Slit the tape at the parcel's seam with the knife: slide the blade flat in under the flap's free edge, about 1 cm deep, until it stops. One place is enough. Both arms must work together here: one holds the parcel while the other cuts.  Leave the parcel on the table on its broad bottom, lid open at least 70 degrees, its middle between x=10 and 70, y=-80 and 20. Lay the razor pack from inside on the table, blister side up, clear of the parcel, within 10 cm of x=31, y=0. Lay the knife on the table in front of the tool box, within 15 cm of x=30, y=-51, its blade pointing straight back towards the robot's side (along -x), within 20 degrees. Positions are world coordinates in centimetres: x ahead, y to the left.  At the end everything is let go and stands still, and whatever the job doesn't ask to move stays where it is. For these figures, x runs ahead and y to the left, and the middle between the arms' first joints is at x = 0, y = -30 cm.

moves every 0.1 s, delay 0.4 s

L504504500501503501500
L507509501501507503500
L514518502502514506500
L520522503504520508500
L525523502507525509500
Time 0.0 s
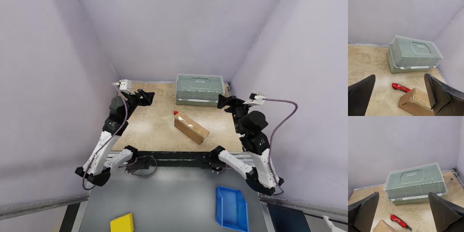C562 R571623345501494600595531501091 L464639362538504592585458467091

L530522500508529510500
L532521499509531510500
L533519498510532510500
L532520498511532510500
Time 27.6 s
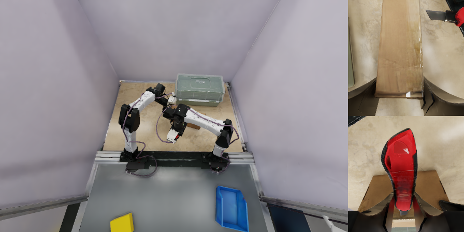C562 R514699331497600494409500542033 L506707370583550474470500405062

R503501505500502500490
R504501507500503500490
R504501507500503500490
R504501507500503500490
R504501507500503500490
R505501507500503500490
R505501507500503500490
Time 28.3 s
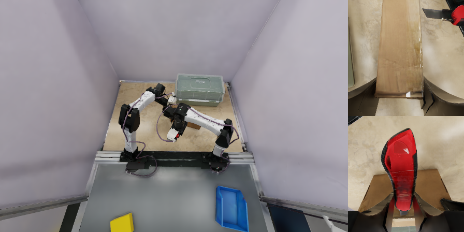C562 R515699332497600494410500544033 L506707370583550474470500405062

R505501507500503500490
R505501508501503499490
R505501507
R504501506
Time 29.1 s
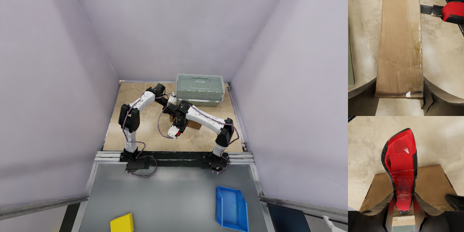C562 R517699335496600493413500549033 L506707370583550474470500405062

R502501503
R502501502
R501501502
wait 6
R501495501
R501489501
R502484505501500501490
R502479508
R504477513503500504490
R504478513503499505490
R505483512502498504490
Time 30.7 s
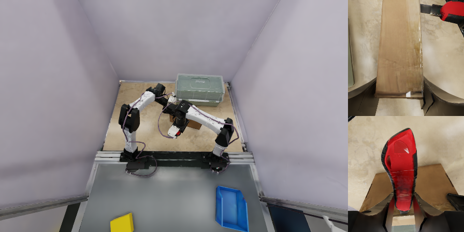C562 R518699335497600493413501549033 L506707370583550474470499404062

R504484511502497504490
R502485509501497505490
R501488508501497504490
R500490506501497504490
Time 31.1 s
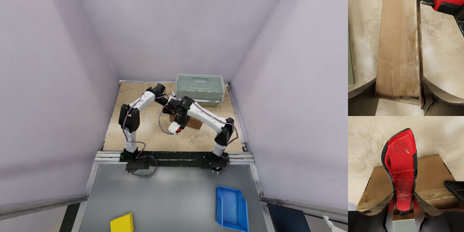C562 R519695341496600497414498552033 L506707370583550474470499404062

R499491506501496504490
R498492505500497504490
R497492506500497504490
R497493506500497504490
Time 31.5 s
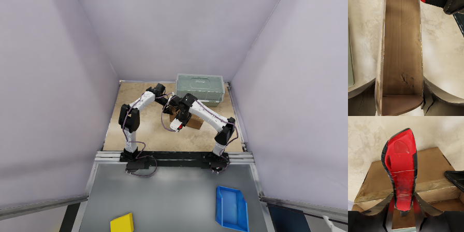C562 R521692345494600499415496552033 L506707370583550474470499404062

R496494504500497504490
R496495502500497503490
R495495502500497504490
R495495503500498504490
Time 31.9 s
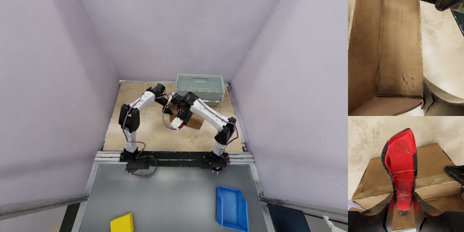C562 R523692347494600500415495552033 L506707370583550474470499404062

R495495503500498504490
R495495503500498504490
R495496502500498503490
R496497502
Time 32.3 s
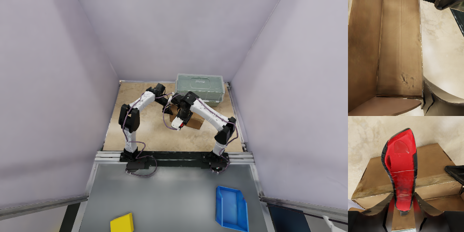C562 R523692347494600500414495551033 L506707370583550474470499404062

R496497502
R496498502
R497499502
R497500502
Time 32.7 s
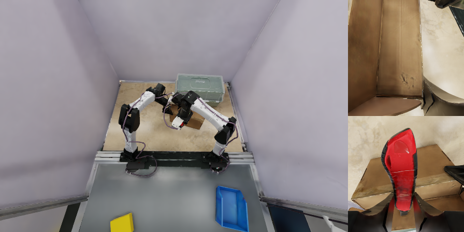C562 R523691347492600498414495551033 L506707370583550474470499404062

R498500502
R498500502
R498500502
R498500502
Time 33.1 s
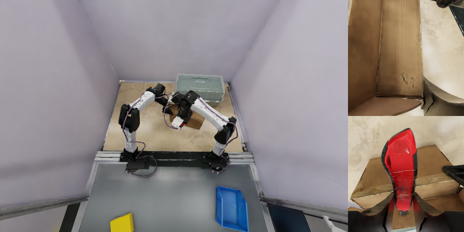C562 R522690347492600498413494550033 L505707370583550474470499404062

R498500502
R498500502
R498500502
R498500501
R498500501
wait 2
R496501491
R493503480499500498490
R491505467498501497490
R492508453494502495490
R497511441490504493490
R518511442489513493490
R538509448489521494490
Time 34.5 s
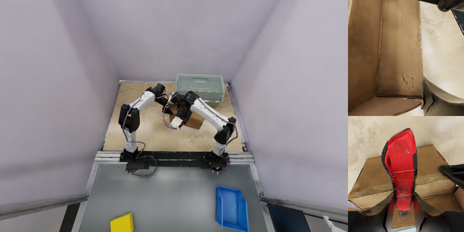C562 R520690348490600502413491548033 L505707370583550474470500404062

R543505459490521495490
R550499469492523497490 L496496505499498501490
R554498476492525498490 L492492510499496501490
R553504478491523496490 L491491511500496500490
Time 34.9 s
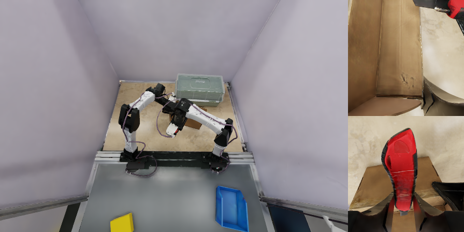C562 R514693337493600501412493547033 L505707370583550474470500405062

R556504480491525496490 L485491519500493500490
R555504479492526497490 L478492526500491500490
R547505478491522497490 L480492526501491499490
R548505477491524498490 L478492531501490499490
